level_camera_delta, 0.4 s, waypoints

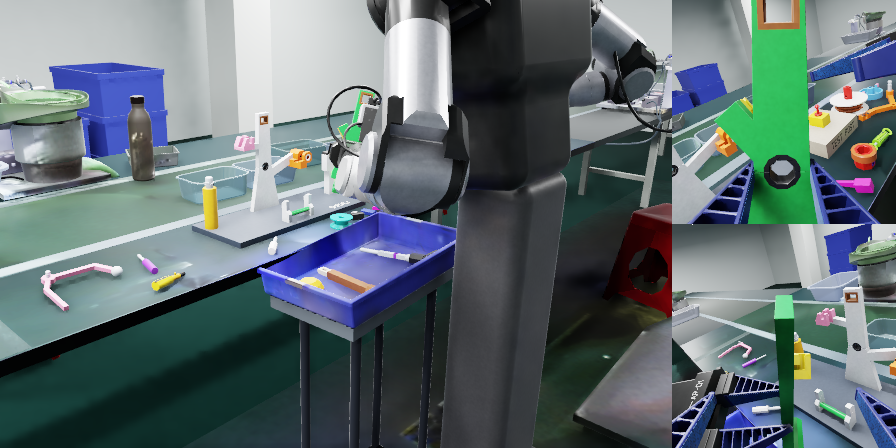R 94 230 1331, -99 4 -13, -12 23 97, 103. L 44 287 1307, -5 -3 100, 98 21 5, 42. Camera 473, 0 33 94, 100 -1 0

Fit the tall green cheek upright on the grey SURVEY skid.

R491499499500501499458 L501500501500500500458
